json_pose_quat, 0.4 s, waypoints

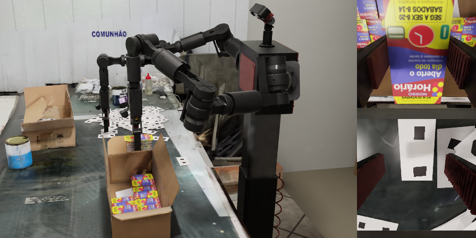R 680 -335 49, 1 0 -100, -1 -100 0, 67. L 516 389 262, 0 -1 -100, 9 -100 1, 50. Camera 506 1777 862, -10 -93 -34, -99 10 0
{"right": {"position": [0.680, -0.335, 0.049], "rotation": [0.002, -1.000, 0.005, -0.003], "gripper": 0.067}, "left": {"position": [0.516, 0.389, 0.262], "rotation": [0.003, 0.999, 0.043, -0.003], "gripper": 0.050}}

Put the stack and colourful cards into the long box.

{"right": {"position": [0.680, -0.338, 0.049], "rotation": [0.000, -1.000, 0.005, -0.004], "gripper": 0.069}, "left": {"position": [0.523, 0.391, 0.102], "rotation": [-0.003, 0.999, 0.047, 0.002], "gripper": 0.038}}
